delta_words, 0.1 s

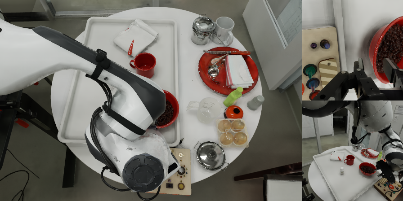R 1 647 209, 4 87 49, 10 -49 87, 34. Camera 741, -1 89 45, 100 1 0

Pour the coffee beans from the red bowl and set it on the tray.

R right 4 up 6 away 7 tipaway 3 tipright 1 close 1
